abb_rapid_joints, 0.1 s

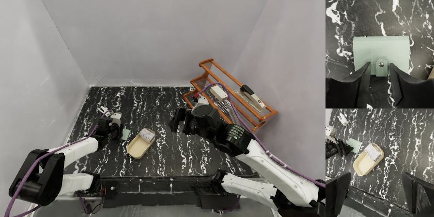R joints 48 55 65 -42 17 40, 213 -106 291, 75 41 -52, 21 -89 -41, 92. L joints -12 75 26 3 0 1, 297 241 41, 69 -14 -71, -21 -98 -1, 33. Camera -110 -20 812, 62 -2 -79, -1 -100 1
T_ROB_R: MoveAbsJ [48.4,54.9,64.6,-42.2,16.6,39.5], vmax, fine, tool0;
T_ROB_R: g_MoveTo 92.0;
T_ROB_L: MoveAbsJ [-12.3,75.4,26.3,2.9,-0.2,0.8], vmax, fine, tool0;
T_ROB_L: g_MoveTo 32.6;

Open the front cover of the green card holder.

T_ROB_L: MoveAbsJ [-12.3,76.1,25.4,4.6,0.5,0.8], vmax, fine, tool0;
T_ROB_L: g_MoveTo 18.9;
